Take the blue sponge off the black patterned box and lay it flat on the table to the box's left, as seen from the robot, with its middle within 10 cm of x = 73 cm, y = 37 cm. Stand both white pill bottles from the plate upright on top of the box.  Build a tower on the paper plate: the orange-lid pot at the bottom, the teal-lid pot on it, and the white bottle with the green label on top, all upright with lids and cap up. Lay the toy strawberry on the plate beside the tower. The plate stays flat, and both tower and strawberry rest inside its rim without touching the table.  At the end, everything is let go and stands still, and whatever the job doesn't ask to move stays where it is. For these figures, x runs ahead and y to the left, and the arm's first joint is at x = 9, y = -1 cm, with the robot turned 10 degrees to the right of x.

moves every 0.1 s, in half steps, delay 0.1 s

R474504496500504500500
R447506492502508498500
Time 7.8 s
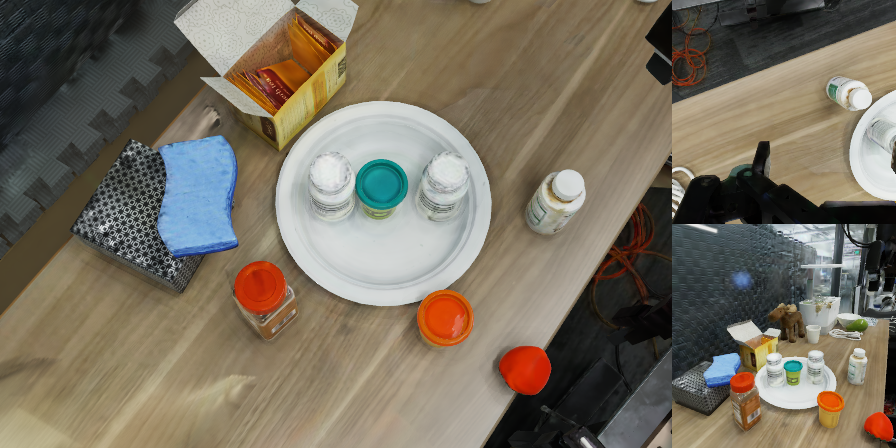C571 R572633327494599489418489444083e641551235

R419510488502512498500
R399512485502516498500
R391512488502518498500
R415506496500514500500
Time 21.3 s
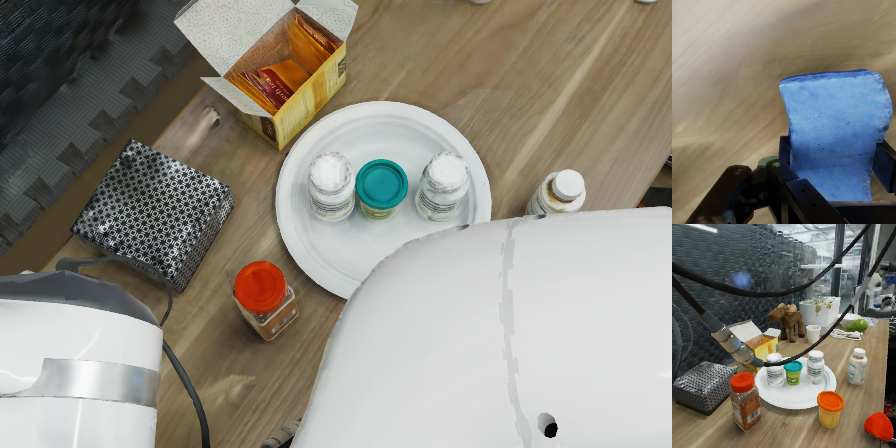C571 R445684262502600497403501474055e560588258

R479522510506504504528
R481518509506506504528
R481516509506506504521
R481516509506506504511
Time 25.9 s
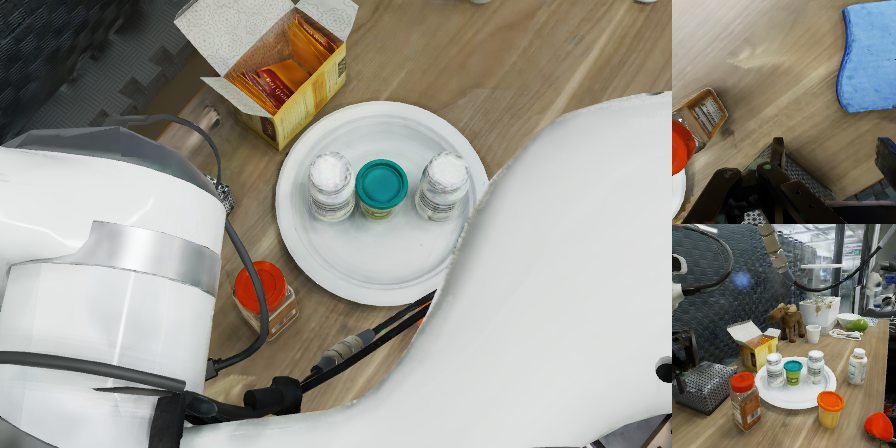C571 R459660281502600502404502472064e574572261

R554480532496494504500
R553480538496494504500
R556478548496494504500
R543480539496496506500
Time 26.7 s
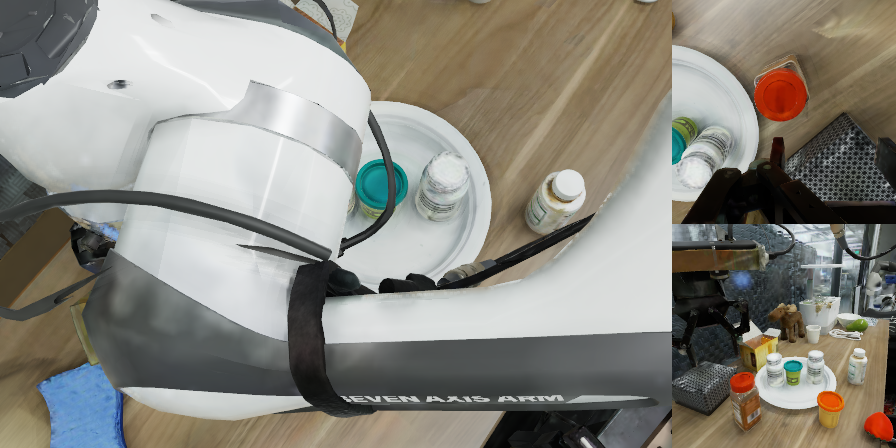C571 R478654296504600501406504467064e588562262

R543488545497494508500
R548492547497494508500
R552492554499494508500
R539494545499494508500
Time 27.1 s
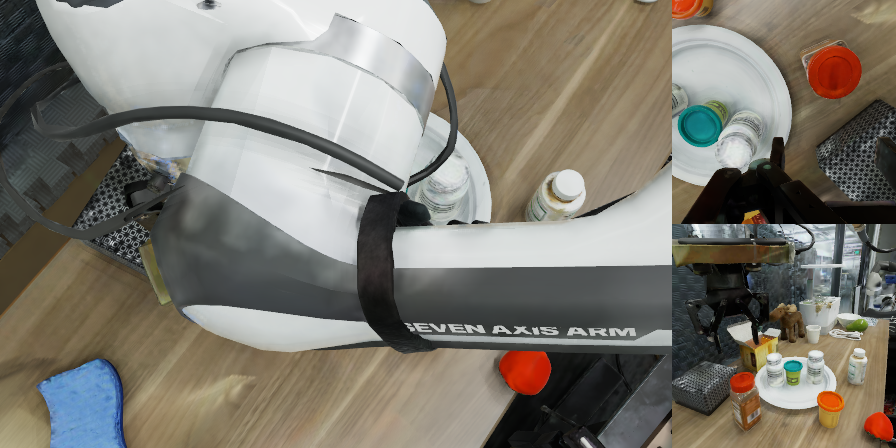C571 R487653304503600501407503465064e594559262

R542500547499494508500
R542506547499494508500
R542510547499494508500
R537510545498494506500
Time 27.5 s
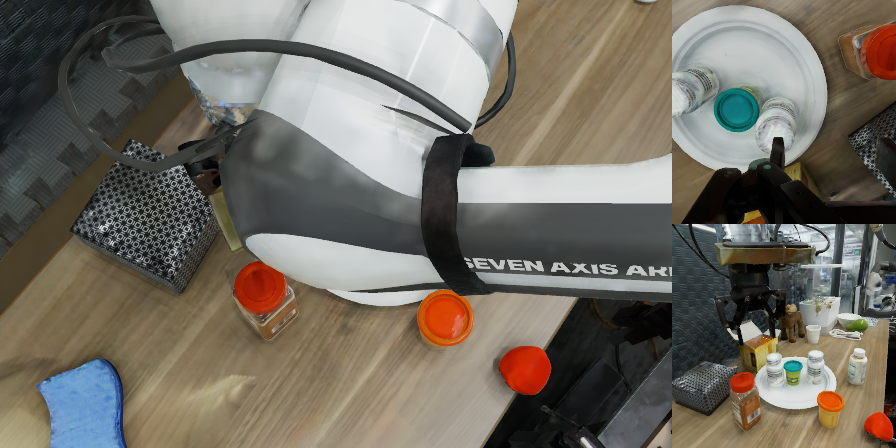C571 R495654311503600501407503462064e598557262

R518506529499496508500
R505512520499496508500
R497518512499498508500
R495522512499498508500
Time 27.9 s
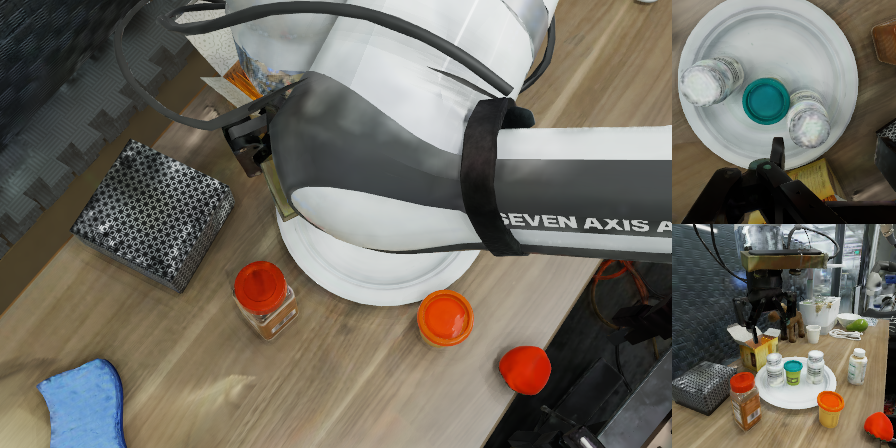C571 R500656315503600501408503461064e601556262

R495522512499498508500
R493518515499498508500
R491514513499498508500
R489512513499498508500
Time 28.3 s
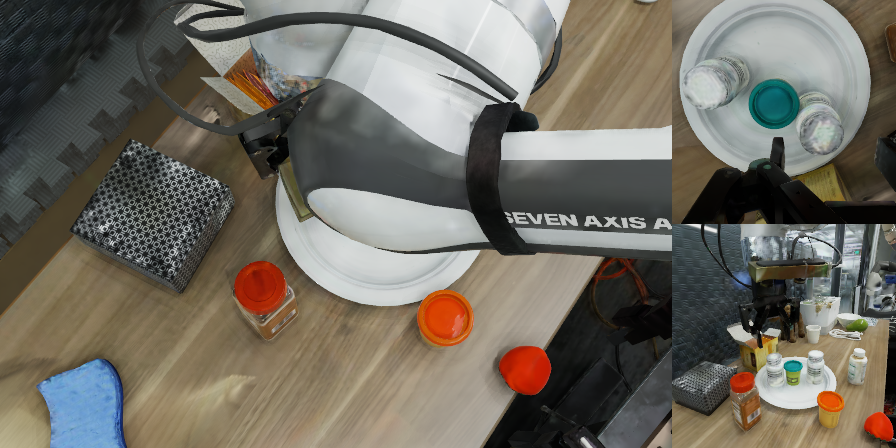C571 R503659317503600500408503461064e601556263

R489512513499498508500
R487512511498498506500
R485508509498498506500
R480504507501498508500
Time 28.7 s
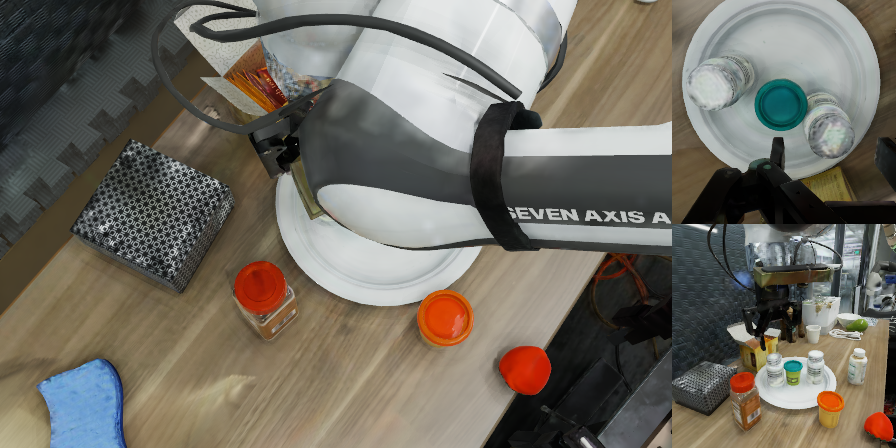C571 R504661318503600500408503460064e601556263

R478502508501498508500
R478500508501500508500
R478498508500500506500
R478498508500500506500
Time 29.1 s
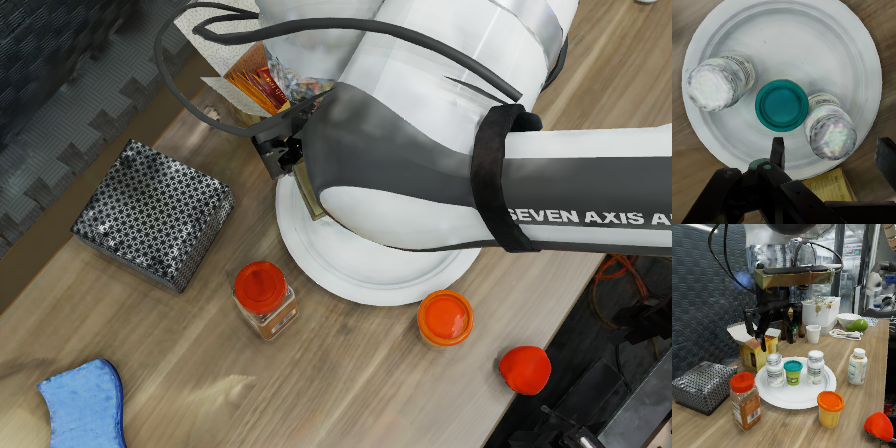C571 R504661318503600500408503460064e601556263

R482498505
R484500505
R488502503
R490502503
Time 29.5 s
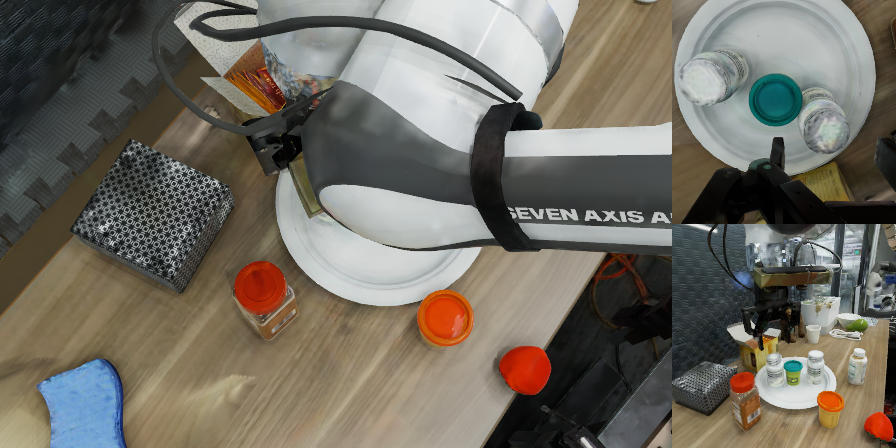C571 R502661318500600501408501460064e601556263

R492502503
R494502502
R494502500
hold
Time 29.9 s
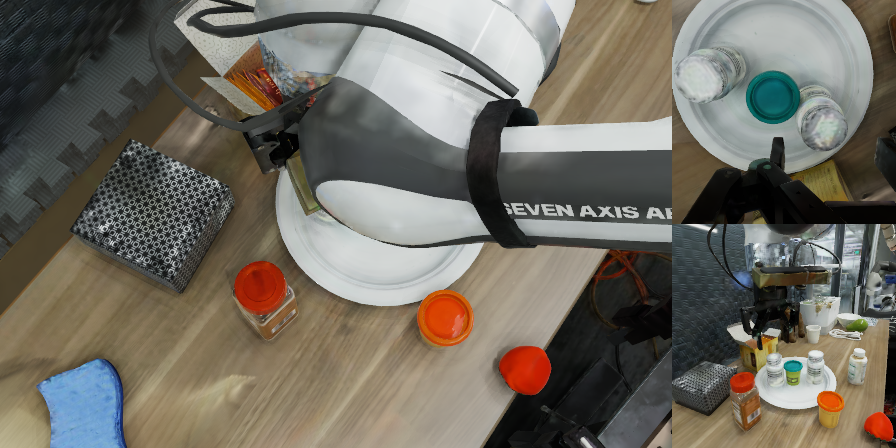C571 R501661319500600501408500460064e601556263

hold
hold
hold
R504498500
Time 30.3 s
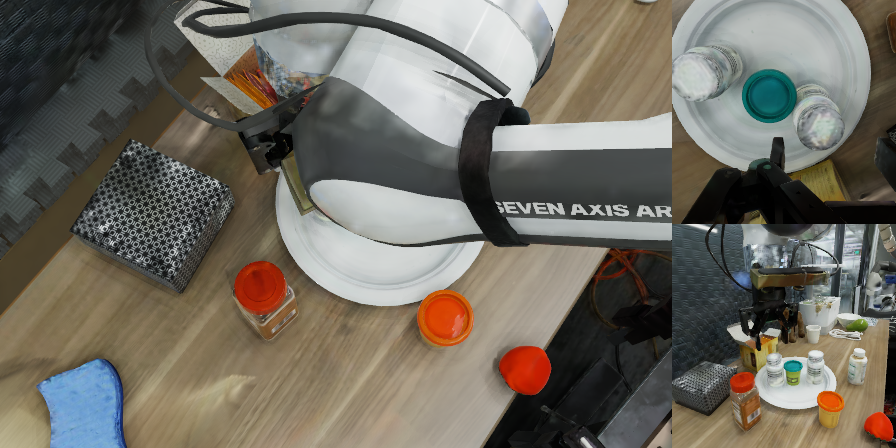C571 R501661319500600500408500460064e600557264

R504498500
R504498500
R504498498
R504500498
R504498498
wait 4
R504514498
R506530496
R506548496
R504564496
R498564500
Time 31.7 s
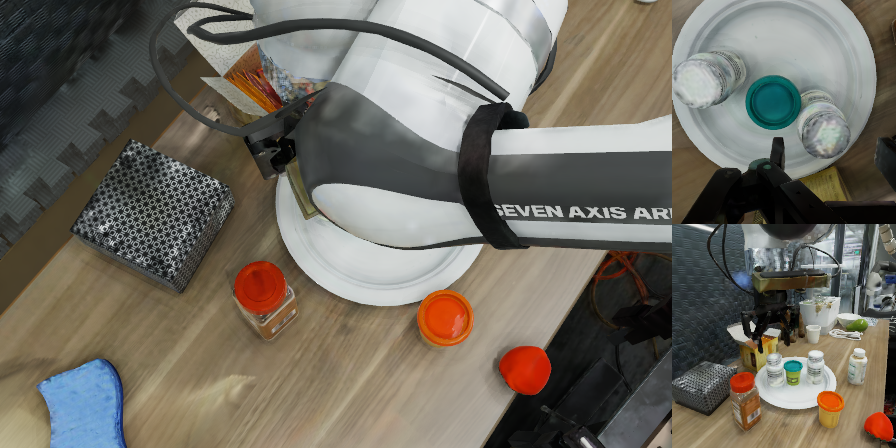C571 R502665318502600499408501460064e600557264

R496558502
R496540504502500504460
R496524504502500504460
R498514504502500504460
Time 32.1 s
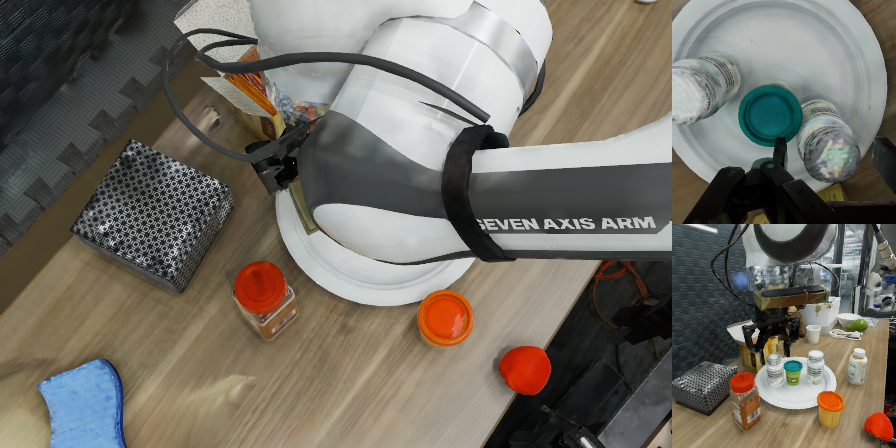C571 R502671317502600499408501460051e598558266

R498510504504500504460
R498510504504500504460
R498510504504500504461
R498510504502500504461
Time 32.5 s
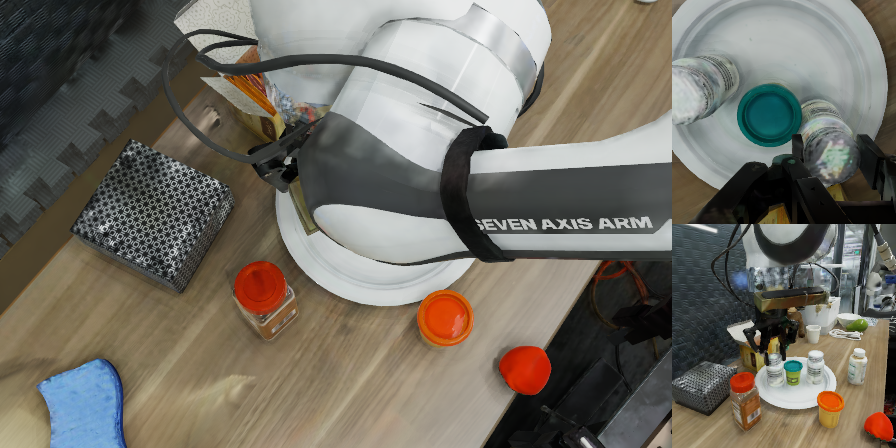C571 R502671318501600499408501460039e598558266

R500510504502500502461
R500510502
R500510502
R500510502
R500510502
R500488502
R500466502
R500436502
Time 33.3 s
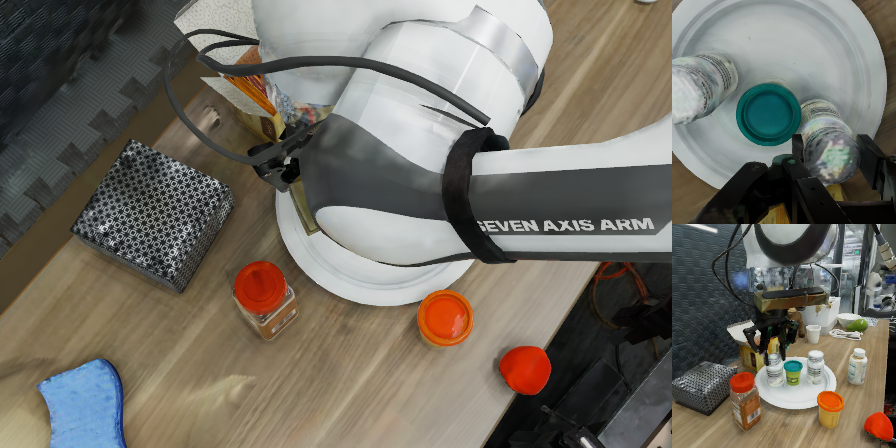C571 R502671318501600499408500460039e598558265

R502408502
R504416500
R506438498
R508464495
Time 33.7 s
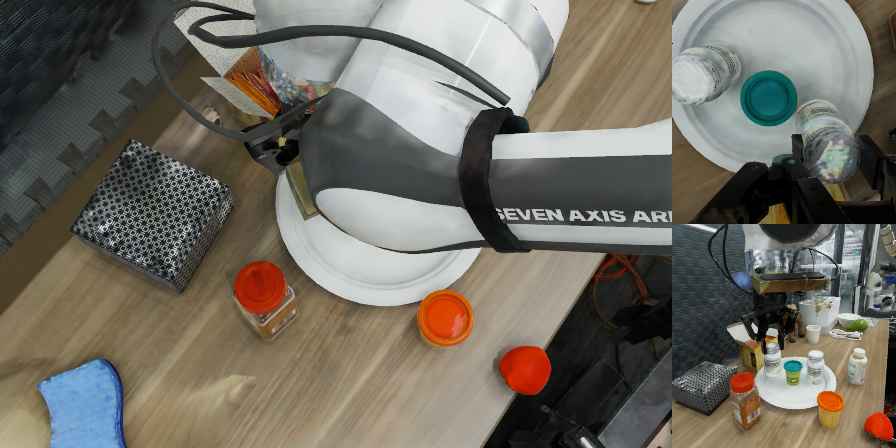C571 R501661319499600501408499460039e600556264

R508484493
R506490494
R506490494
R504488496
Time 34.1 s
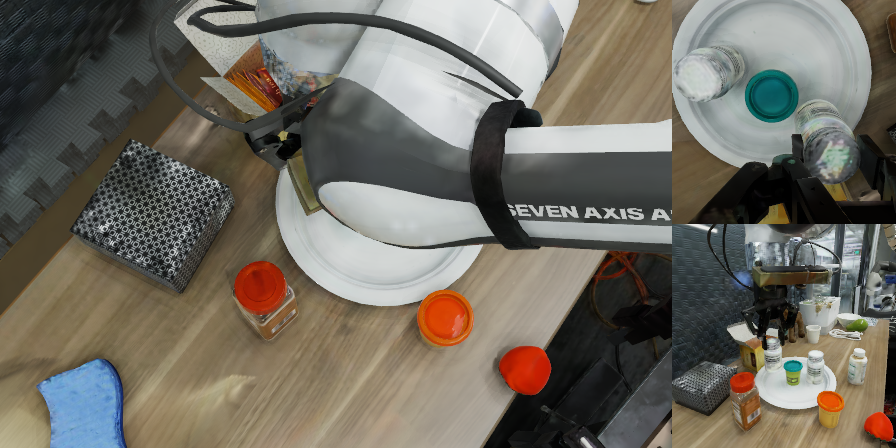C571 R502661318500600501408500460039e601556263

R500488496
R500492498
R500496498
hold
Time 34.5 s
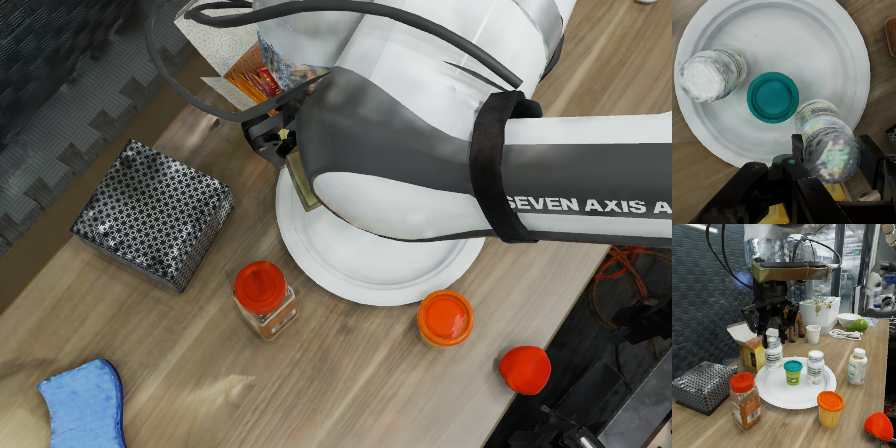C571 R502659318500600500408500460039e601556263

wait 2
R483488493500498500490
R467476488500496500490
R440468480500494500490
R420466476500492500490
R414474478500492500490
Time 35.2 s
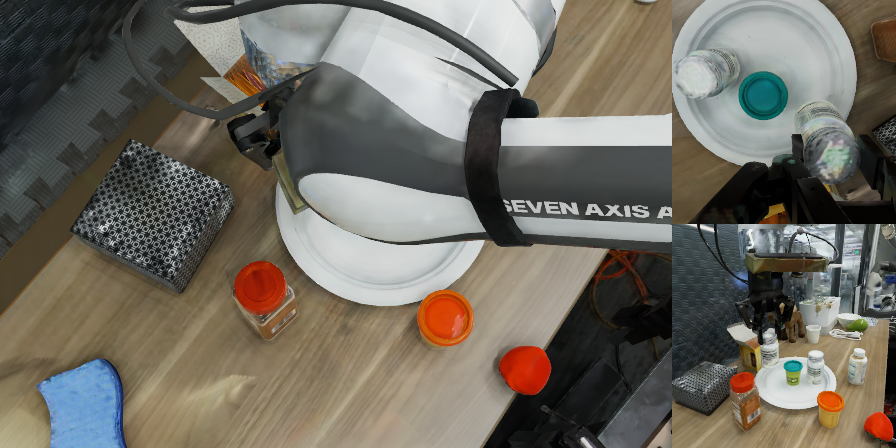C571 R497654315500600500410500457039e600556263

R404484481500492500490
R401492483500492498490
R403496487502492498490
R397500488502492498490
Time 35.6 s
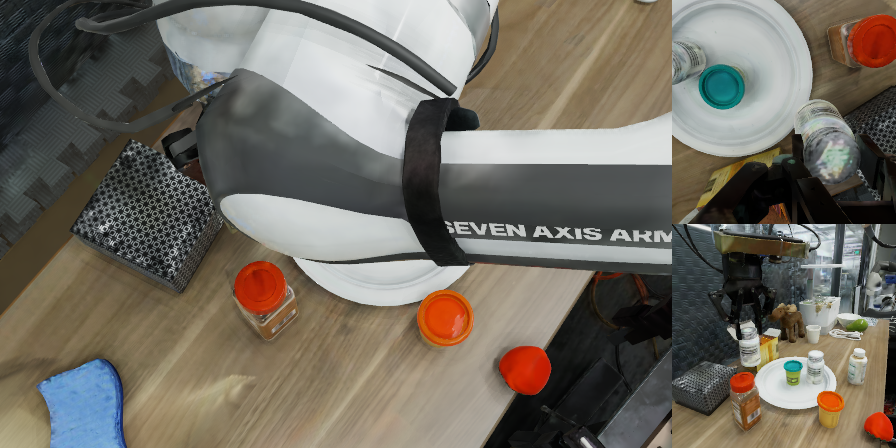C571 R485649310499600499413498451039e594559264

R395500488504492498490
R399502491504494498490
R401514493506494496490
R408522499506496496490
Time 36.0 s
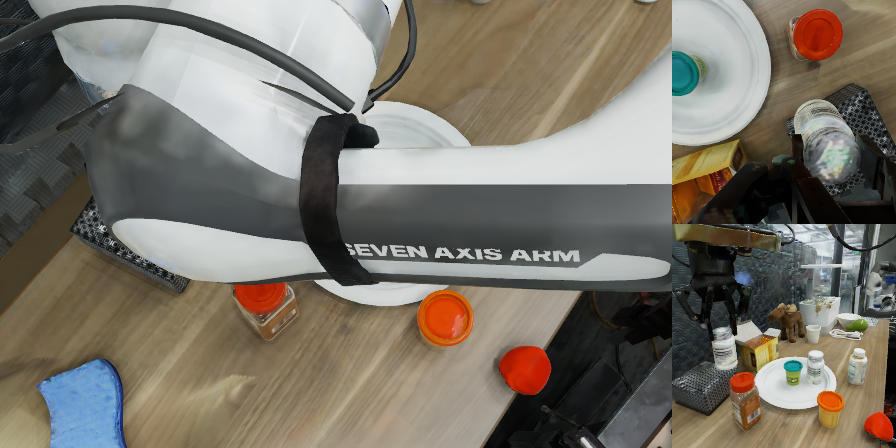C571 R473647305499600497416497446039e586565266

R416530500506498498490
R424530504506498498490
R444526508506502498490
R461528513506502498490
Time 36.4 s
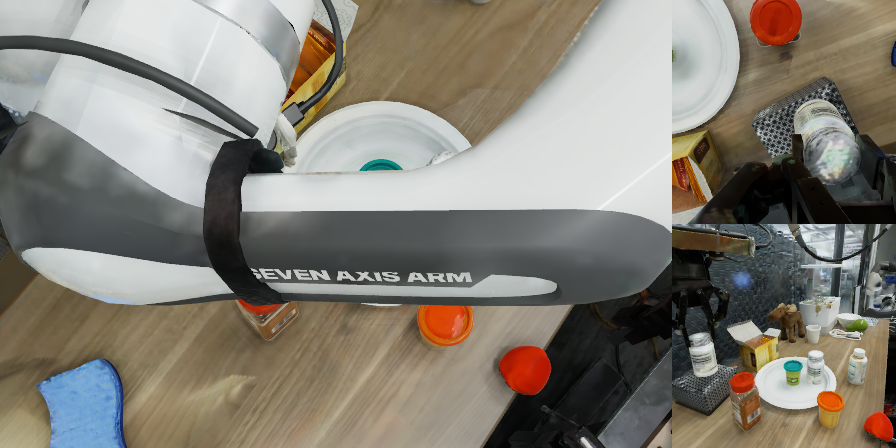C571 R464649303499600497418498443039e579570268

R475532514506504498490
R483534515508504497490
R485536513508504497490
R485534513508504499490
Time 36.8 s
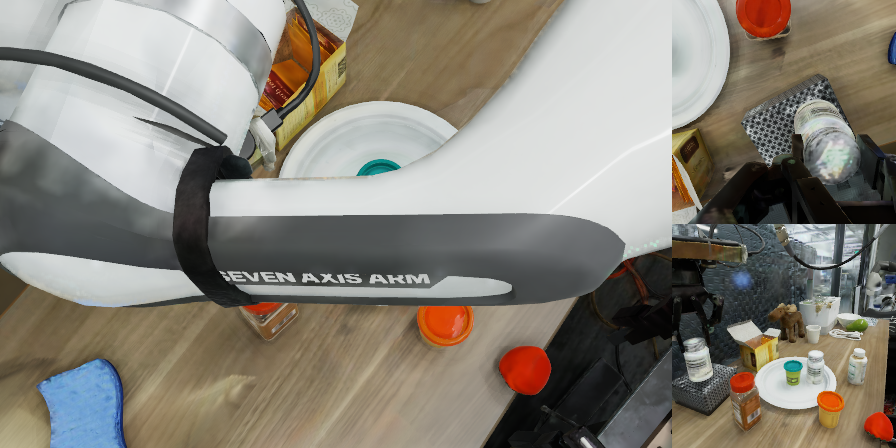C571 R463652303500600497418498443039e576573269

R483532511508504499490
R483532513508504501490
R483532513508504501490
R483528513508504501522
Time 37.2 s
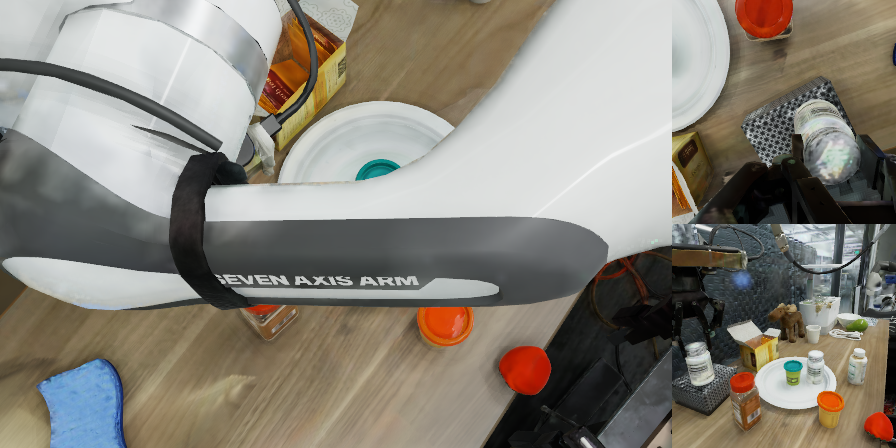C571 R462654303501600496418498443039e576573269

R485524513508504501522
R485522513508504501522
R485520513508504501515
R485520513508504501506
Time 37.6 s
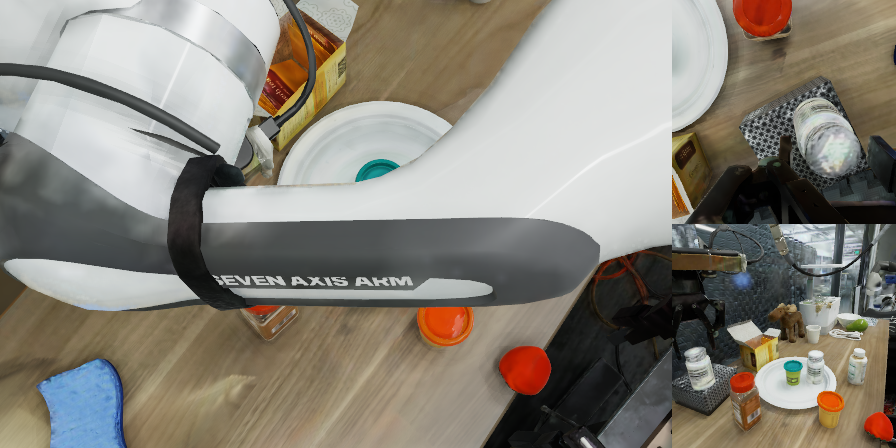C571 R462655303501600496418498443061e575574269

R485520513508504501500
R487518509506506502500
R490514505504504500500
R494506502
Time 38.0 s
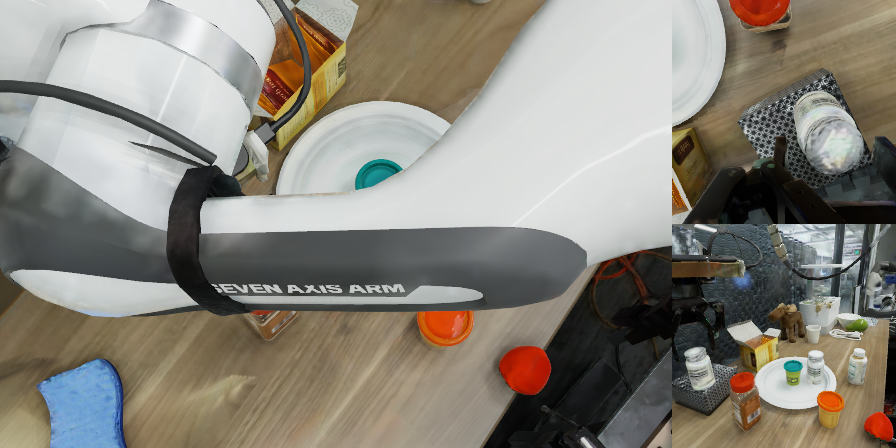C571 R461658305500600499417500444061e575575269

hold
R498494502
R500494502
hold
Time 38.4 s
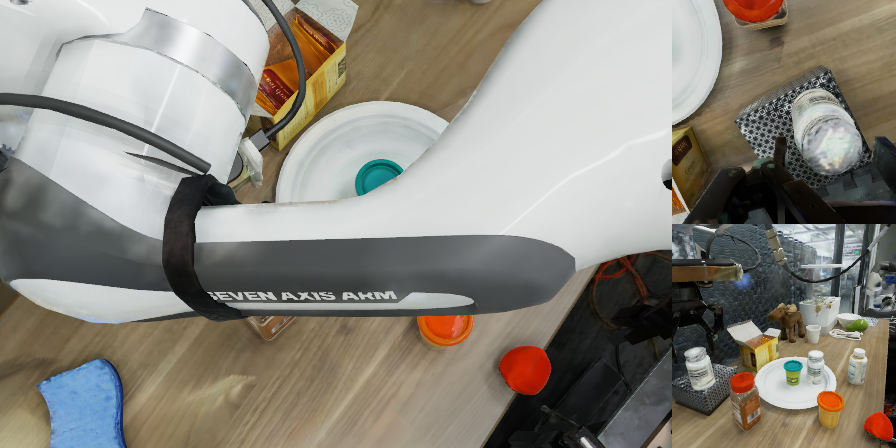C571 R460658305500600500417500444061e574575269

hold
R504500500
R504502500
R504502500
R504500500
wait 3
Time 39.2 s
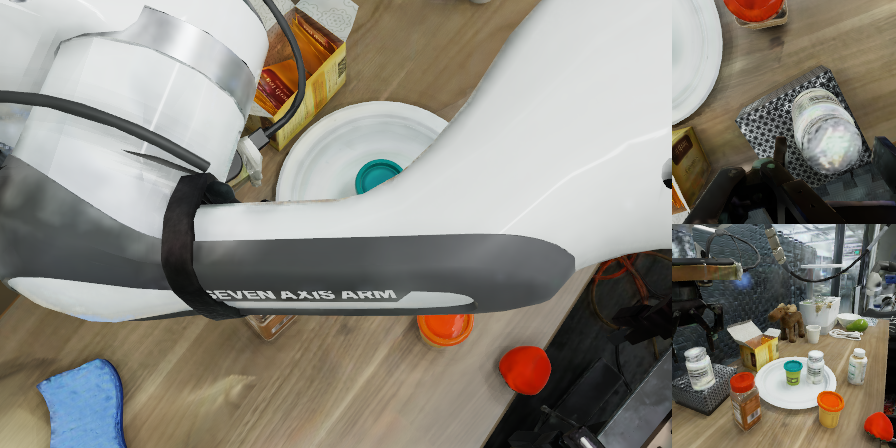C571 R460658305500600500417500444061e574575269

hold
hold
R500474500
R502448500
R533424506
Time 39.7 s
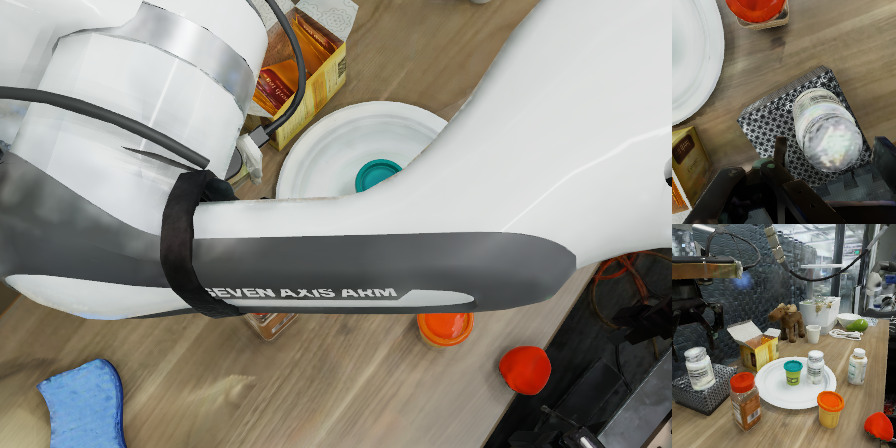C571 R461656305501600500417501445061e575574269

R565408509500498502500
R593426511
R613448512498494502500
R625474507496492500500
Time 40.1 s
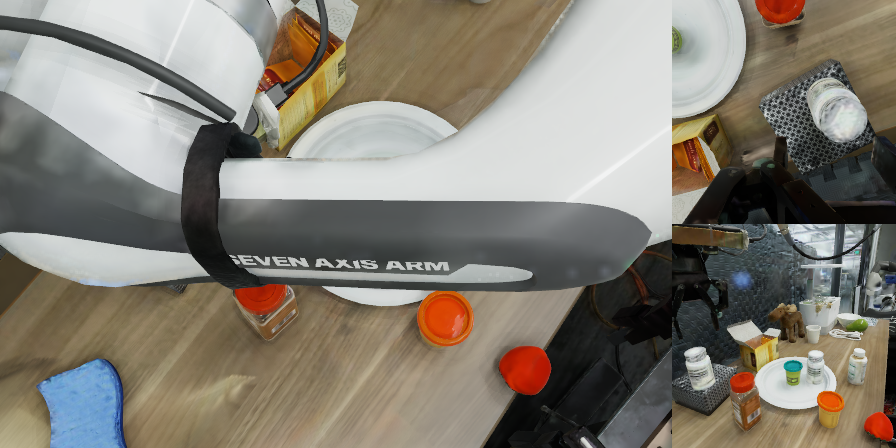C571 R467644309500600502416501445061e580570268

R600494499496492500500
R596506497498492502500
R596512497498492504500
R606516498496492506500
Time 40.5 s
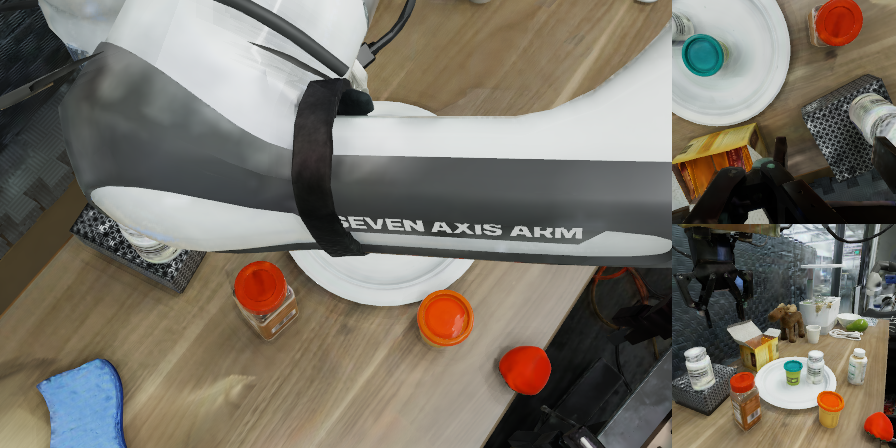C571 R480643311503600501417503444061e589562266

R588512498496494506500
R592512499496494506500
R596516499498492506500
R604520500498492506500
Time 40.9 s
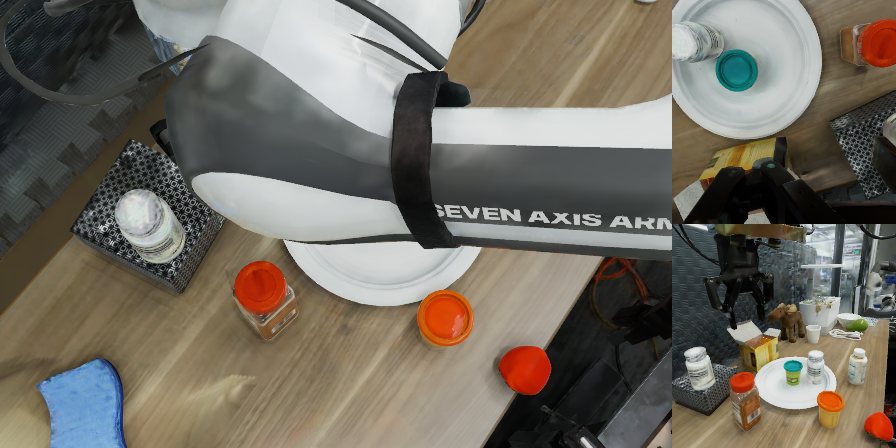C571 R491645313503600501418503443061e597558263

R586516496499494508500
R588520498499494508500
R592524497499494508500
R602528501498492506500
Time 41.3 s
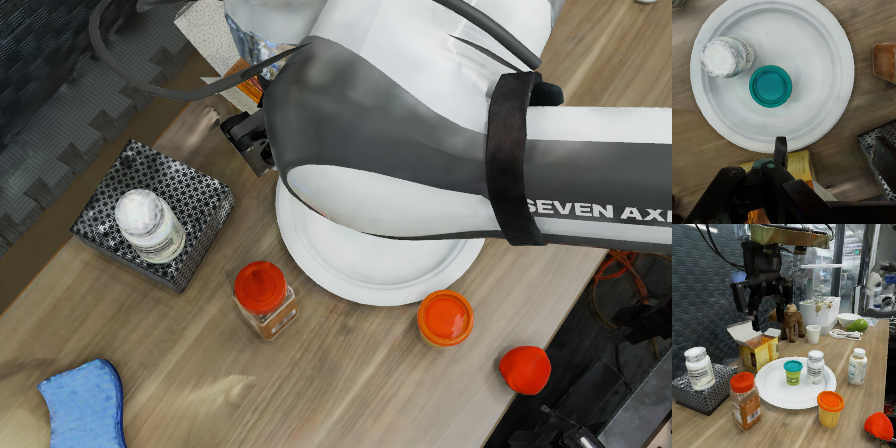C571 R502648315503600501419503441061e604554260

R582522496498494506500
R584526498499494508500
R580530496499494508500
R582534498499494508500
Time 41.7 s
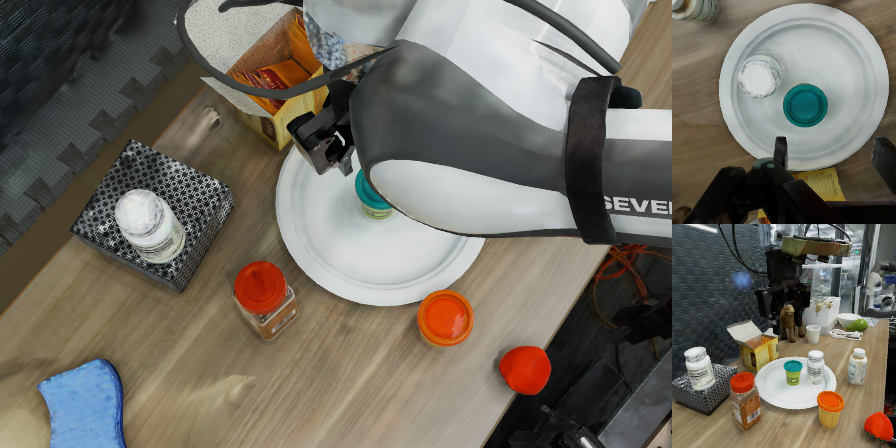C571 R513651317503600501420503440061e610552257

R578532496499494508500
R566530495499494508500
R552526492499496508500
R541524491499496508500
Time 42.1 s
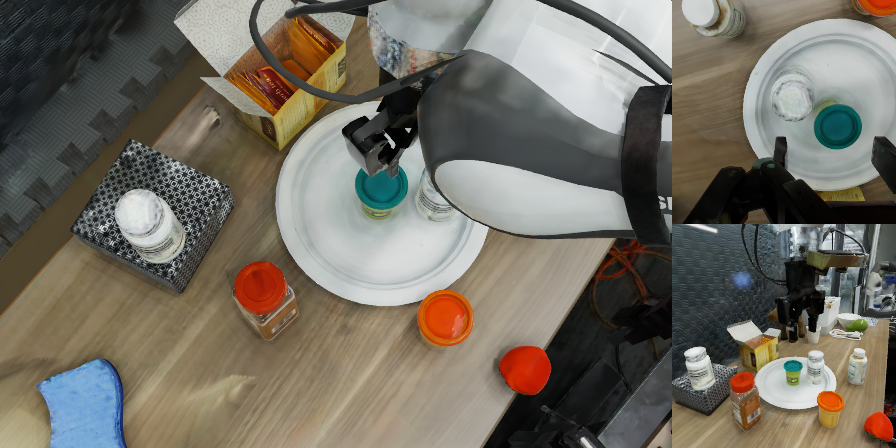C571 R522656318504600500421503439061e614551255

R533522492499496508500
R527520492501496508500
R525518492501496508500
R525516492501496508500
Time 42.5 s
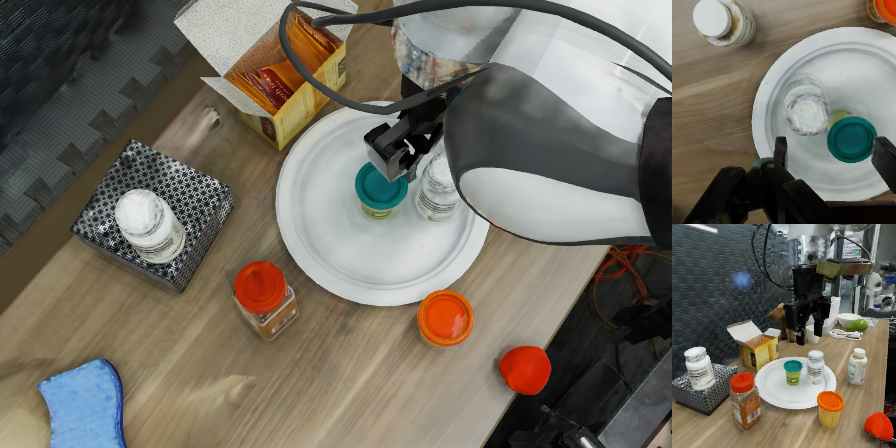C571 R525659318503600500421503439061e615551255

R526514494501496508500
R526512494501496508500
R522508494498496506500
R518504493498496506500
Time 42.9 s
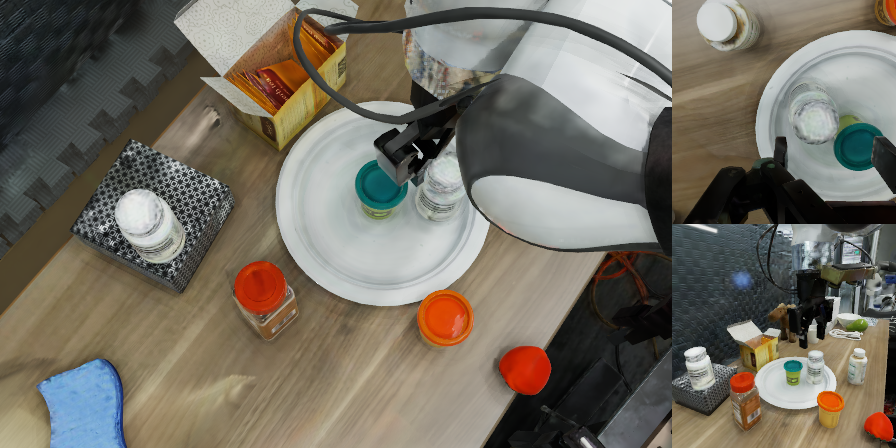C571 R527661319503600500421502438061e616551254

R514502493498498506500
R511500491501498508500
R511500491501498508500
R511500491501498508500
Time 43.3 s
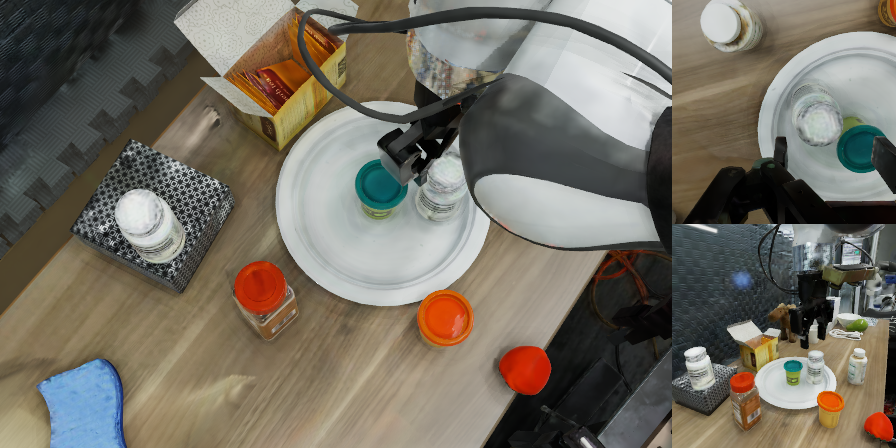C571 R527661319502600500421502438061e617550254

R511500491500498506500
R510500493
R504500496
hold
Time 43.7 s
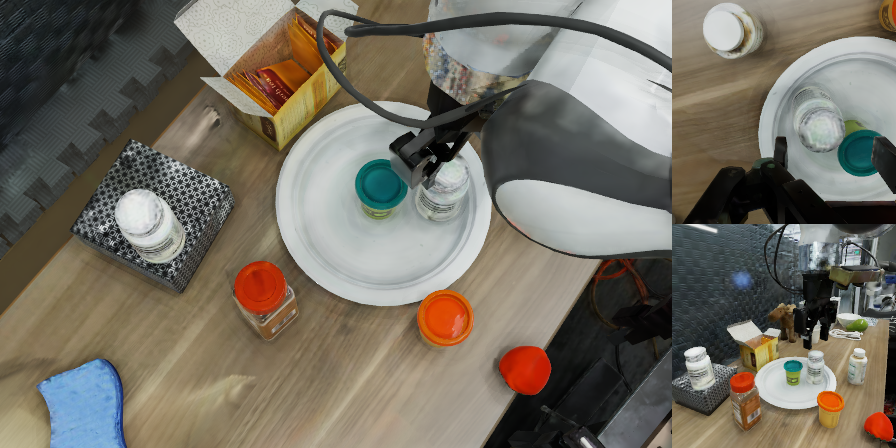C571 R529661318500600500422500438061e618550252

R496500498
R496500500
R496502502
R496502502
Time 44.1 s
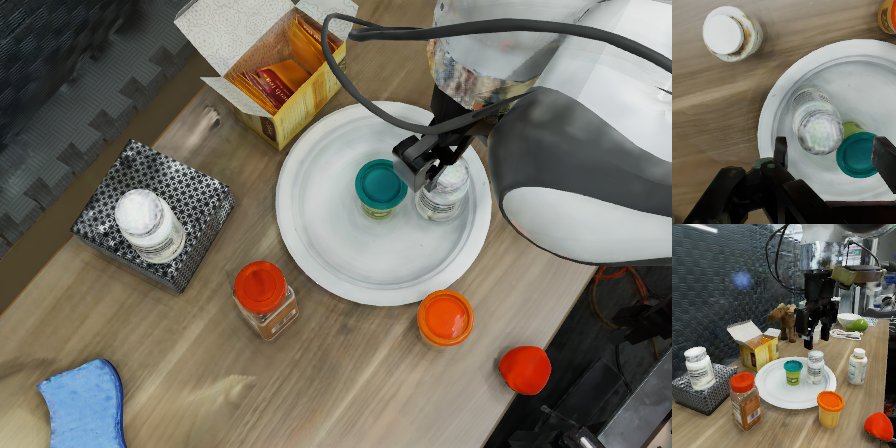C571 R529661317500600501422500437061e619550252

R496502502
R496502502
R496502502
R496502502
R496500502
R496500502
R496500502
R496500502
R496502502
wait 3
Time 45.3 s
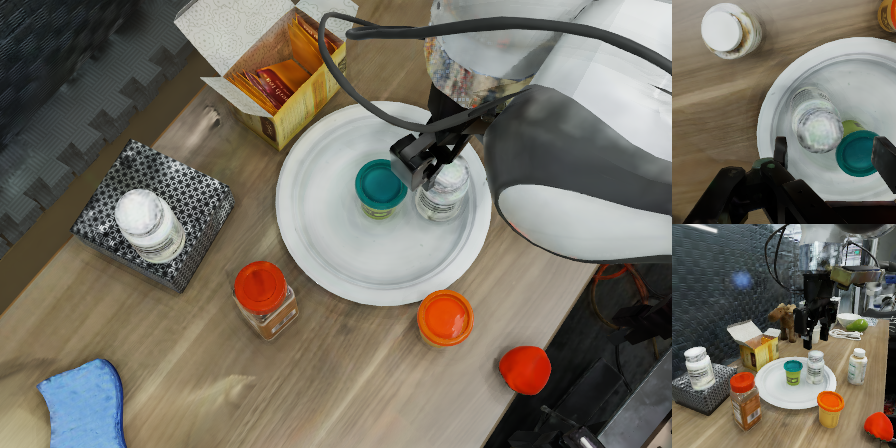C571 R528661318500600500422500437061e618550252

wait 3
R504514500
R508528499
R508548499
R508562501
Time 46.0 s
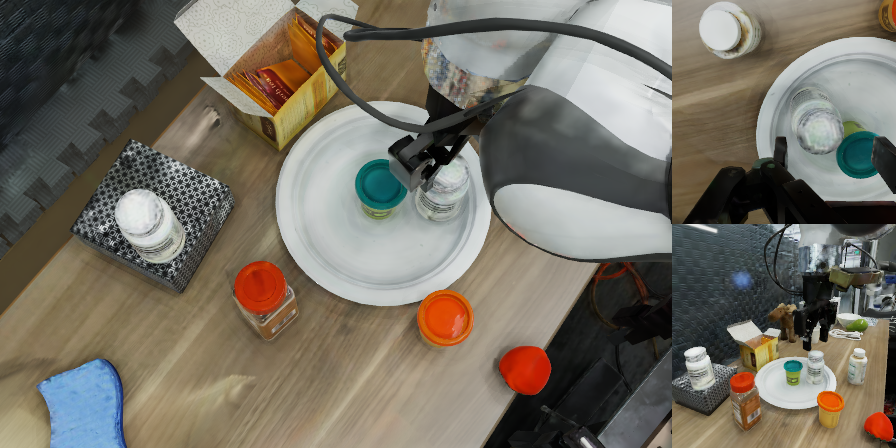C571 R528664318500600500422500438061e617550253

R508560501
R506550502
R506532502502500500460
R506516500502500500460
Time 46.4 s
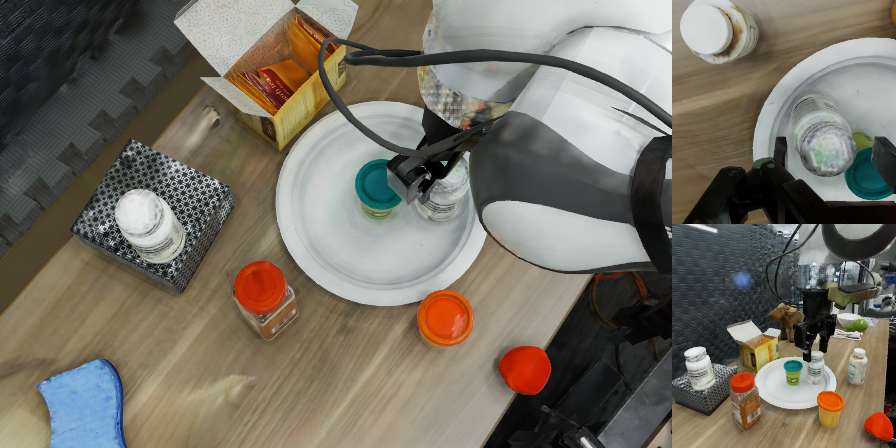C571 R528671318500600499422500438057e615551256

R506506500502500500460
R506502502502500502460
R506502500502500502460
R506502500502500502460
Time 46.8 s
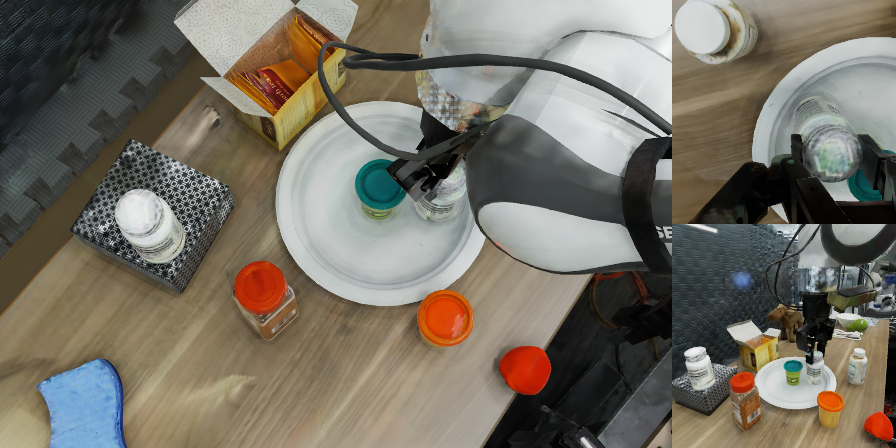C571 R528672318500600499422500438040e614551256

R506502500502500500460
R506502500
R506502500
R506502500
R506502500
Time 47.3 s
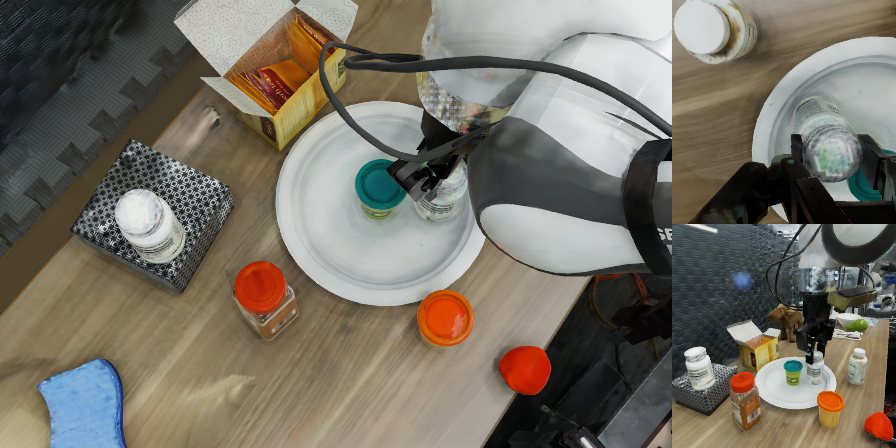C571 R528672318500600499422499438040e614551256

R506482500
R506462500
R506428500
R506394500
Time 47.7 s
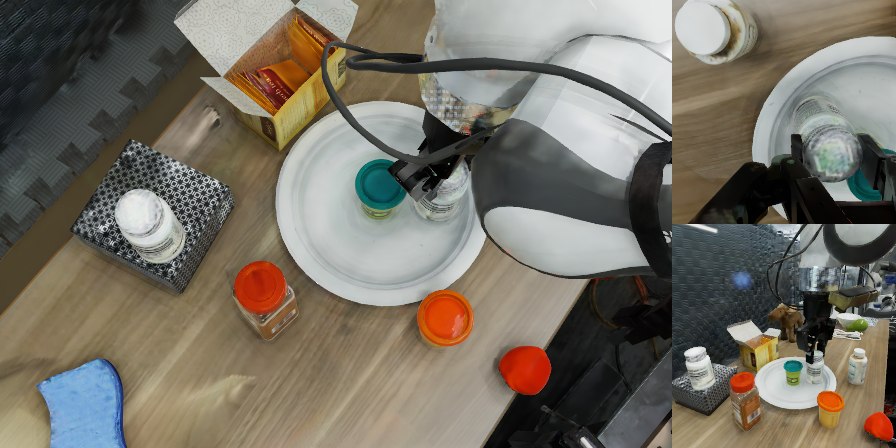C571 R529670318499600500422499438040e616551255

R504374500
R502368500
R502402498
R500440498
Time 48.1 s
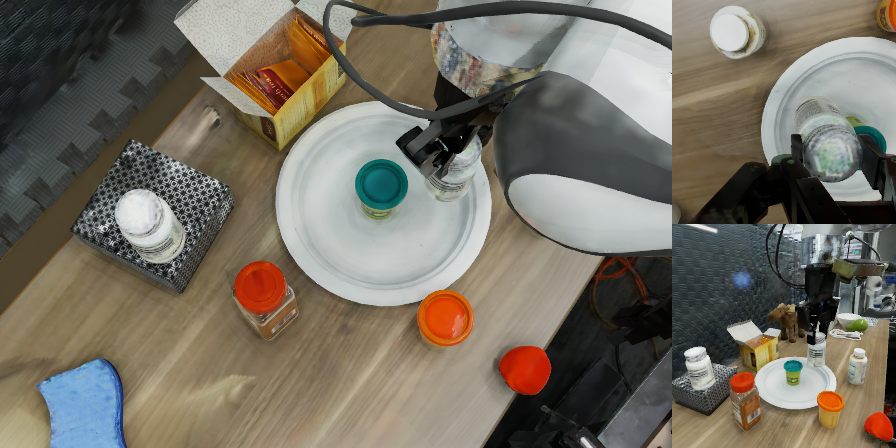C571 R529655318499600501422500438040e621550251

R500470498
R498486498
R498488498
R496488498
